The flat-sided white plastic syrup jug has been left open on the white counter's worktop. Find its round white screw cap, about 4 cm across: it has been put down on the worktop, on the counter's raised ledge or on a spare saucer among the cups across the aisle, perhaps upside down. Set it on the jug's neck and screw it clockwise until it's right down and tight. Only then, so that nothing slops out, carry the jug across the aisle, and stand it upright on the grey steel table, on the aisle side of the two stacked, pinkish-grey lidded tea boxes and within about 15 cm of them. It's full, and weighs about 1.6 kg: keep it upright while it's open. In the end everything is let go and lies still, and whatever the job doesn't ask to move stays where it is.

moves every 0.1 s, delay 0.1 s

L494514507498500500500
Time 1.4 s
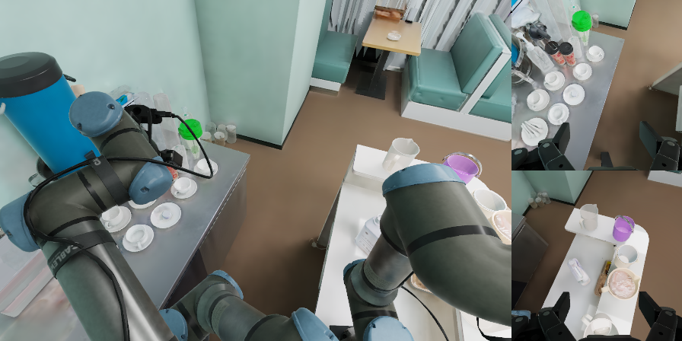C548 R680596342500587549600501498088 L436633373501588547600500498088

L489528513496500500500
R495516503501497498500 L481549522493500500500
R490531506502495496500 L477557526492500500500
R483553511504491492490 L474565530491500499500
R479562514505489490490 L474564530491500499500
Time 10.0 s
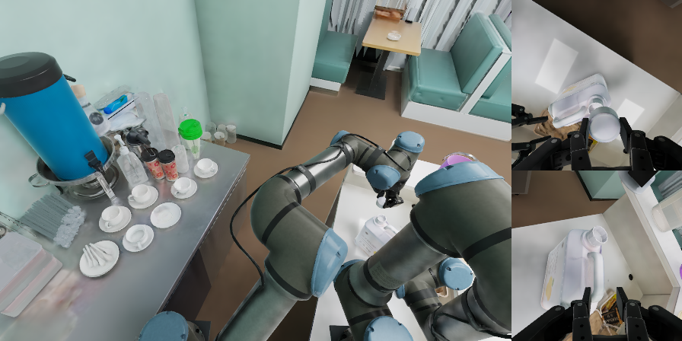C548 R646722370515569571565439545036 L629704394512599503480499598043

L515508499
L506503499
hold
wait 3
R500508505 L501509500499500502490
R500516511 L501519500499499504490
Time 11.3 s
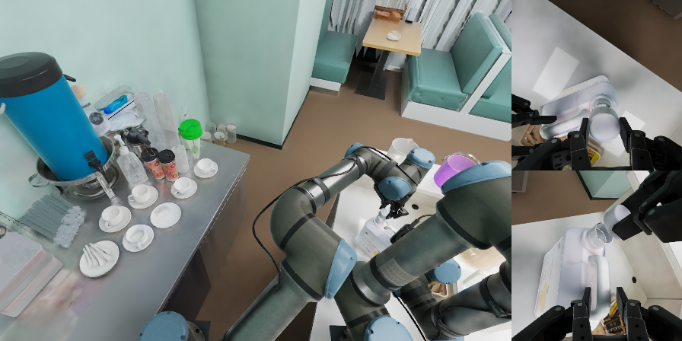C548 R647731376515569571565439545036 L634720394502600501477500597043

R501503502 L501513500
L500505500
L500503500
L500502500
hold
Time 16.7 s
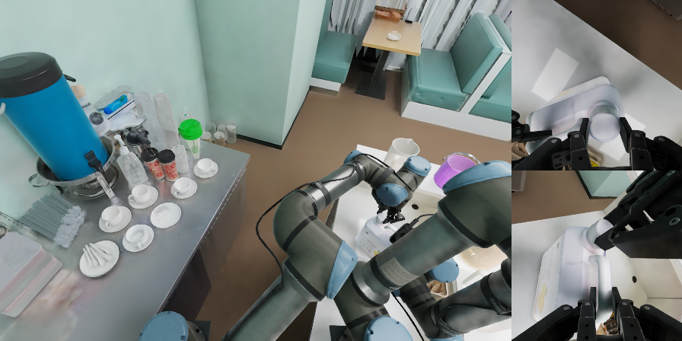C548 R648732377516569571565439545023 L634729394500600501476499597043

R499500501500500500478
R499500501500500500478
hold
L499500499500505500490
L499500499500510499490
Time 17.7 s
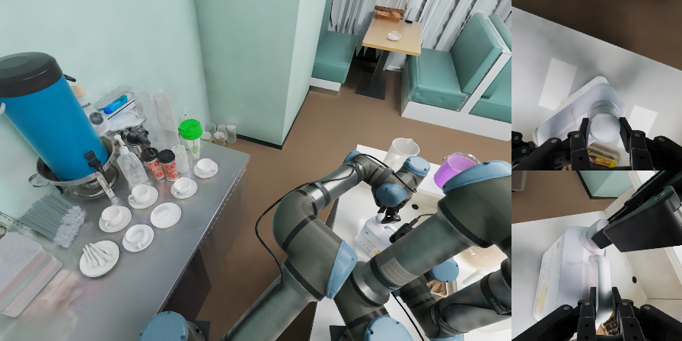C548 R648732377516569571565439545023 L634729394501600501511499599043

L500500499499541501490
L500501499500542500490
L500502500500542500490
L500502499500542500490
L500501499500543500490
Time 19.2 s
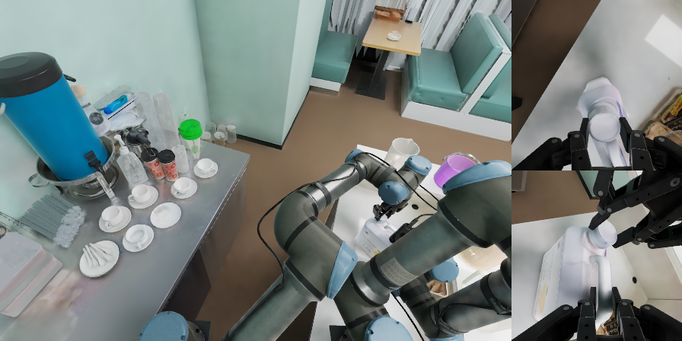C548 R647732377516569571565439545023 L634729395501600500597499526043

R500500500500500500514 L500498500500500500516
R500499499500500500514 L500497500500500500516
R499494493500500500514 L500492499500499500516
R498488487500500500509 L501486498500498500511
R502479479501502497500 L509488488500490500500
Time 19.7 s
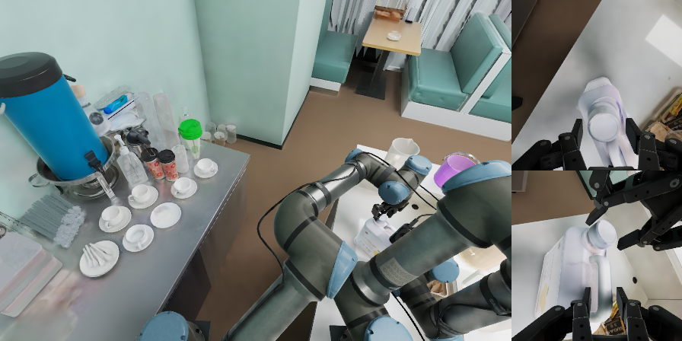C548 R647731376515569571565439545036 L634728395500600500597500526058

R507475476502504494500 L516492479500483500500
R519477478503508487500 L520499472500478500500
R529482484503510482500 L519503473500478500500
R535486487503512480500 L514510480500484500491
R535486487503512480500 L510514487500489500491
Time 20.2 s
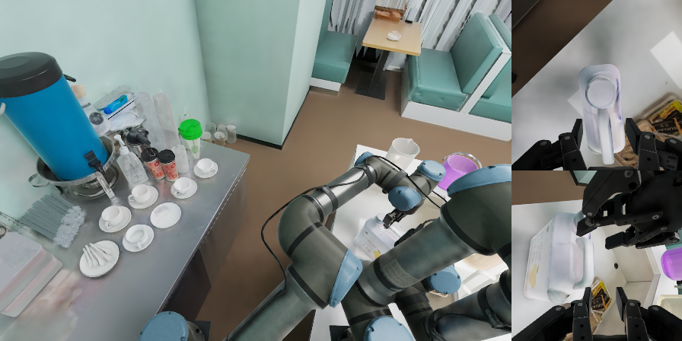C548 R655720367537561570555425536036 L641726384500600500585500553058

R528489489502510484500 L504517494500496500487
R522492492501508487500 L502516497500498500495
R511496496500504494500 L500513499500500500493
R505499498500502497500 L500510499
L500506499499500501460
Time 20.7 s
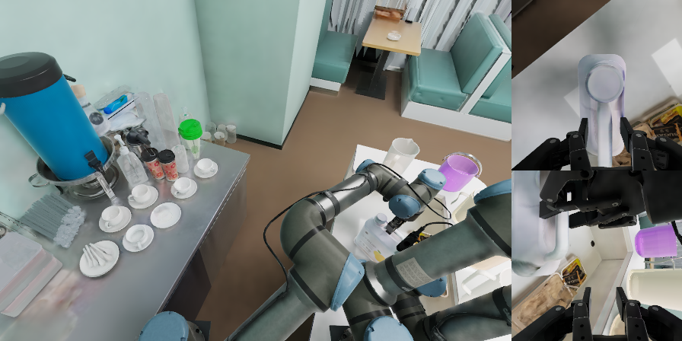C548 R664717364554552566545416530036 L642732383501600500582499557042

L500504499499500501460
L500501500500500500460
L500500500500500500475
L500500499500500500481
L500500499500500500481
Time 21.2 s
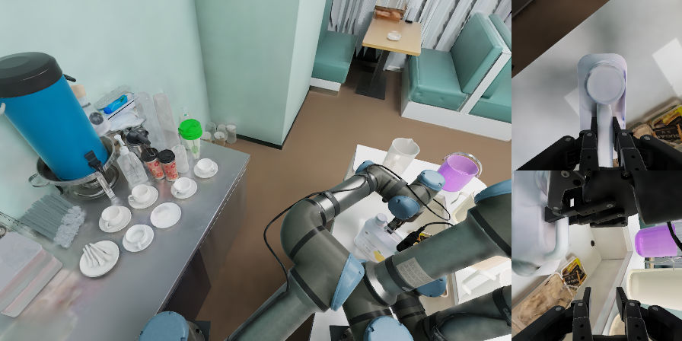C548 R664717363554552566544415530036 L642733383500600500582500557020

L500500499500500500481
hold
hold
hold
hold
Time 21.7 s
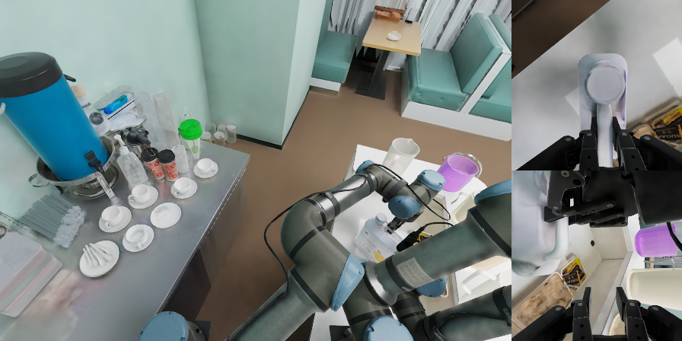C548 R664717363554552566544415530036 L642733383500600500582500557020

L499495500
L498491500
L495482500
L492473502
L483466503501501499490
L475466503501502499490
L463465502501503499490
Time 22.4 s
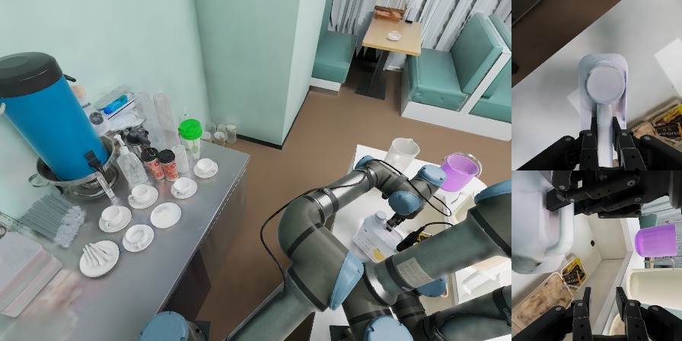C548 R664717363554552566544415530036 L636725382499600499583501556020

L456463503501503499490
L444467502501504499490
L439472503501505499490
L430480502500506499490
L427483503501506499490
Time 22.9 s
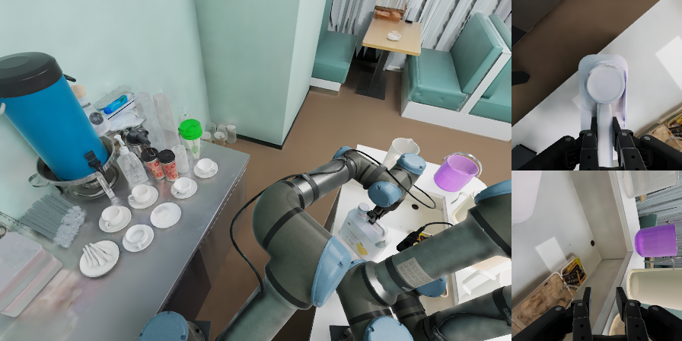C548 R664717363554552566544415530036 L614715383499600499586501550020

L423486502501506499490
L424487502501506499490
L423488502500506499490
L423488502501506500490
L423488502501506499490
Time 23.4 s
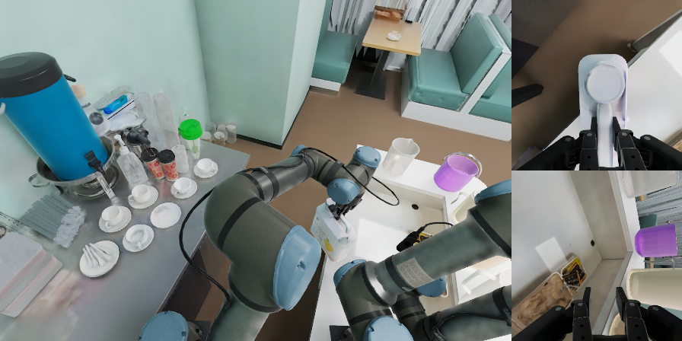C548 R664717363554552566544415530036 L579711384500600499591501542020

L423488502501506499490
L423489502500506499490
L424489502501506500490
L423490502501506500490
L422490501501506500490
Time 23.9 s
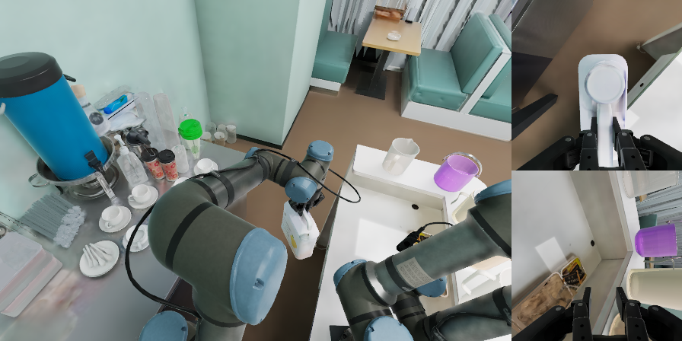C548 R664717363554552566544415530036 L541707385500600499595501532020

L422490501501506499490
L423490501501506499490
L423490500501506499490
L423491499501506500490
L422492497501507500490
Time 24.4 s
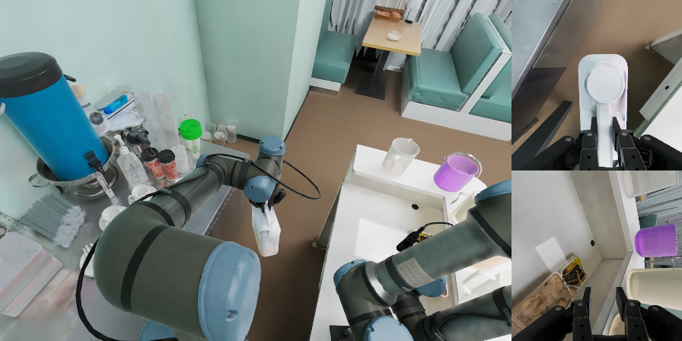C548 R664717363554552566544415530036 L505704386500600499597500523020

L422492496501507500490
L422492494501507500490
L422493492501506500490
L423494489500506500490
L423494487500507500490
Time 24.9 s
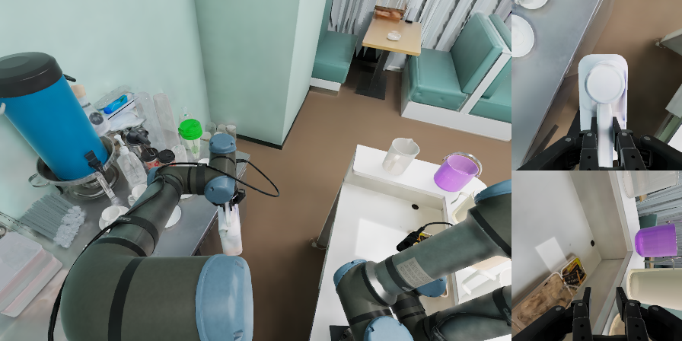C548 R664717363554552566544415530036 L474701384500600499599500513020

L423495485500507500490
L424495484501507500490
L424496481501507500490
L424496479501507501490
L425497477501507501490
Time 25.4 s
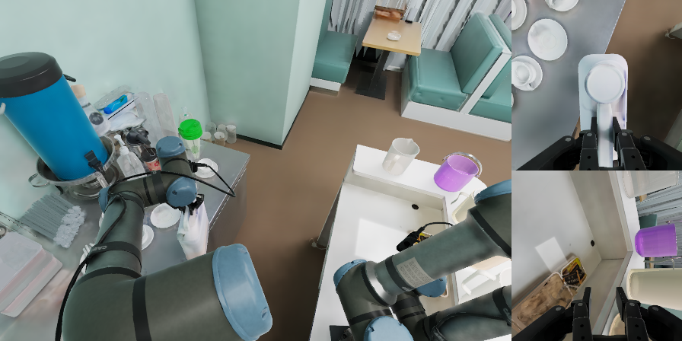C548 R664717363554552566544415530036 L436700376501600499600499501020

L426497476500507501490
L426498475500508500490
L426498473500508500490
L426498472501507500490
L426498471501507501490
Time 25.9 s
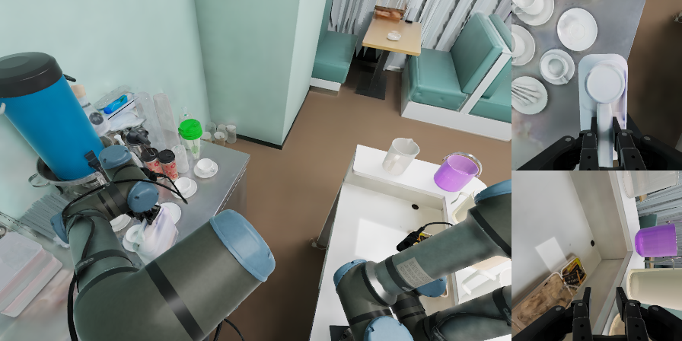C548 R664717363554552566544415530036 L402700365501600499599499489020

L427499470501507501490
L427499469501507501490
L428500467501506501490
L428500466500506501490
L430501464500506501490
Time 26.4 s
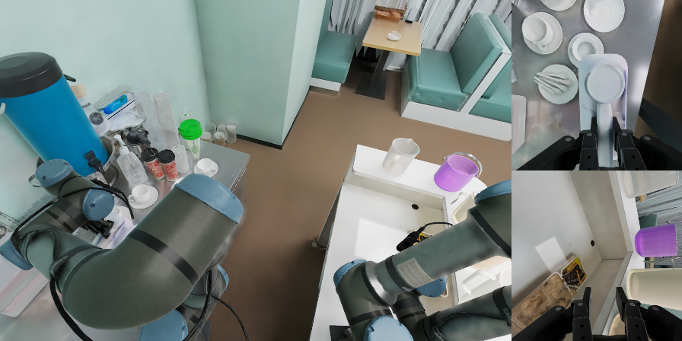C548 R664717363554552566544415530036 L373701353500600500598500480020

L430501462500506501490
L432502461500506501490
L432503460500506501490
L434506462500506501490
L436509462501505501490
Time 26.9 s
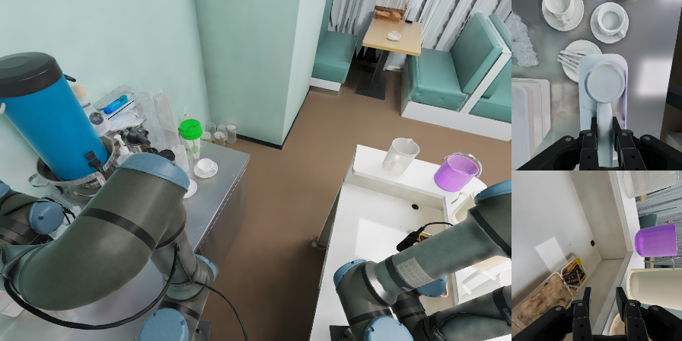C548 R664717363554552566544415530036 L342703337500600499595500470020

L441515469501504501490
L445518472500503501490
L453523479
L458524482500502501490
L469525489
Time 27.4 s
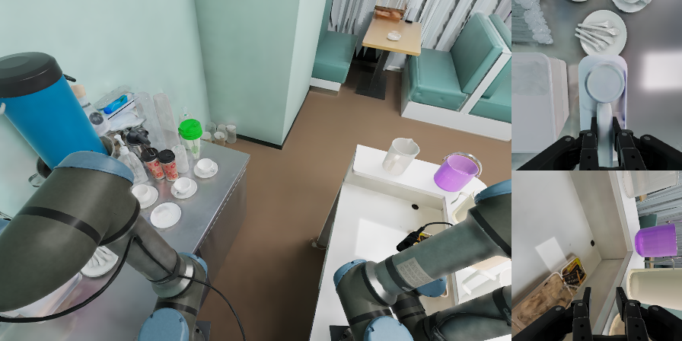C548 R664717363554552566544415530036 L316713324500600500594500465020

L474523493
L483520497
L486517499
L492511500
L494506500
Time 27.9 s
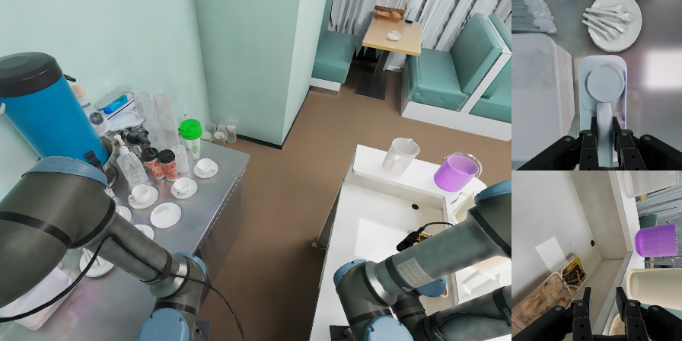C548 R664717363554552566544415530036 L309723322500600500593500464020

L497501500
L498500500
L498498500
L498498500
L499498500
L498498500
L498498500
L499498500
hold
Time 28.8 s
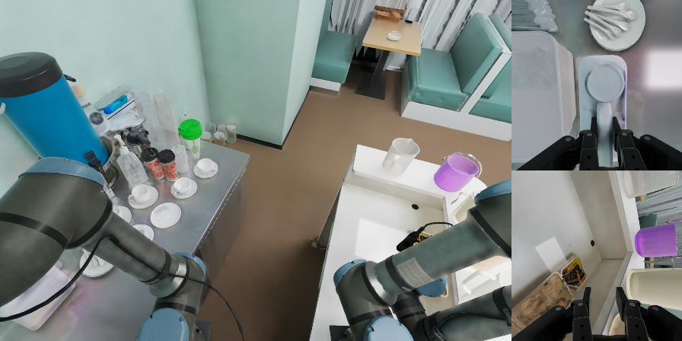C548 R664717363554552566544415530036 L308723323499600500593501464020

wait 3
L500501500
L500502500
L500503500
L500504500
L500505500
L500505500
L501505500
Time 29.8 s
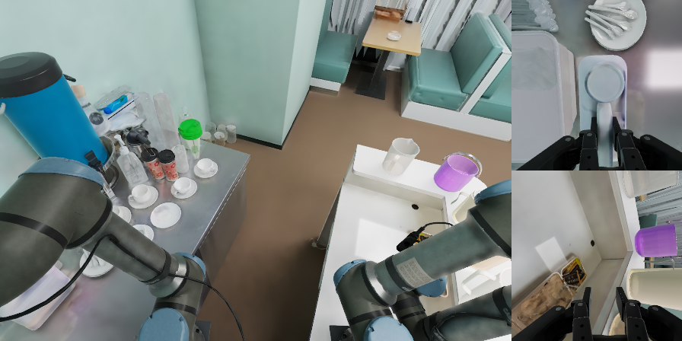C548 R664717363554552566544415530036 L308724323498600500593501464020

L501505500
L501505500
L500504500
L500505500
L500505500
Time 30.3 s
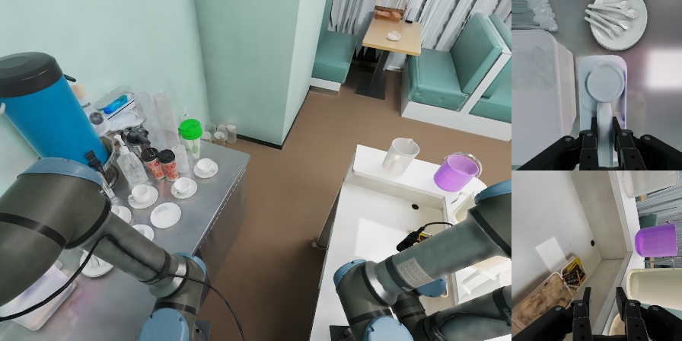C548 R664717363554552566544415530036 L308725323499600500593501464020

L500505500
L501504500
L501505499
L502506500
L502506500
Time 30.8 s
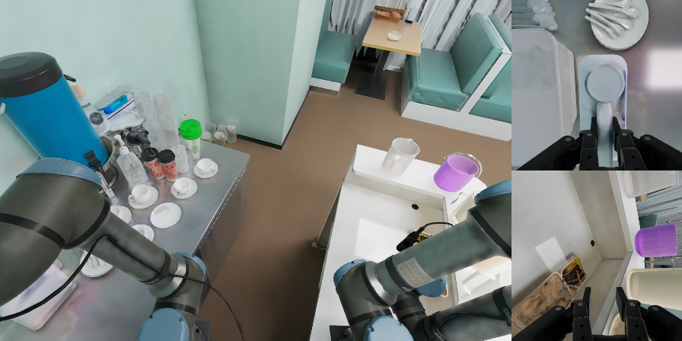C548 R664717363554552566544415530036 L308726322498600500593502464020

L502506500
L502506500
L501506500
L502507500
L500500500500500500490
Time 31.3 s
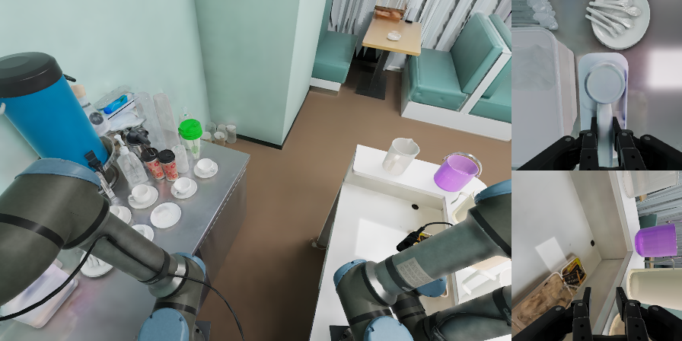C548 R664717363554552566544415530036 L307726322497600500593502464020

L500500500
hold
hold
hold
L500500500500500500527
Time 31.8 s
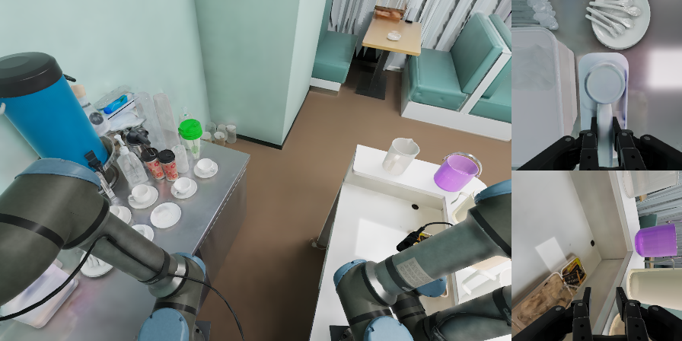C548 R664717363554552566544415530036 L307726322498600500593502464020

L500500500500500500527
L500500500500500500527
L500501500500500500518
L501494500500500500506
L501488500
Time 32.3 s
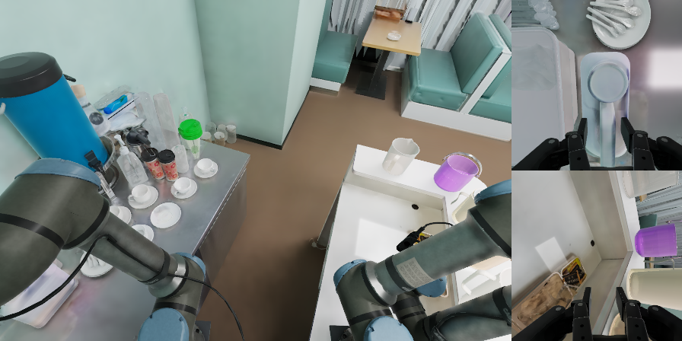C548 R664717363554552566544415530036 L307726322497600500593503464047

L501476500
L501469500
L501457500
L502450500
L501454500
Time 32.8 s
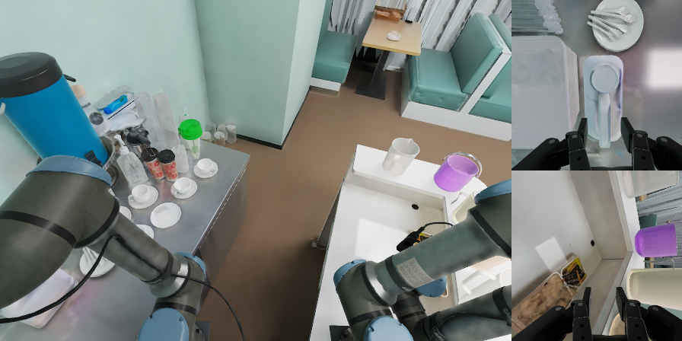C548 R664717363554552566544415530036 L307710322497600500593503464046

L501464500
L501482500
L501492500
hold
hold
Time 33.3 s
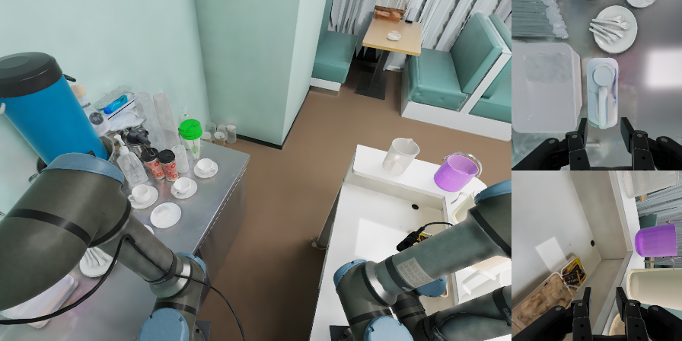C548 R664717363554552566544415530036 L308701322497600500593503464046

hold
hold
hold
hold
hold
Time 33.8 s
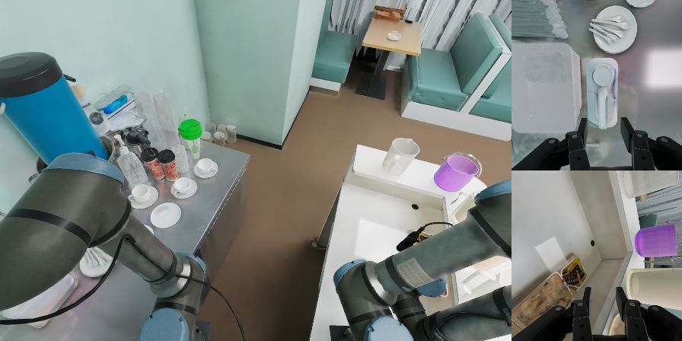C548 R664717363554552566544415530036 L308701322497600500593503464046

hold
hold
hold
hold
hold
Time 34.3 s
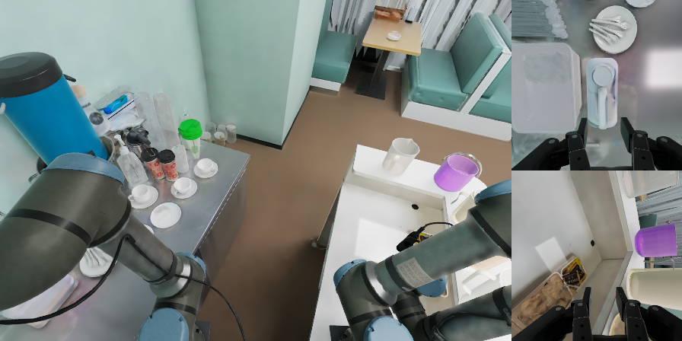C548 R664717363554552566544415530036 L308701322497600500593503464046

done
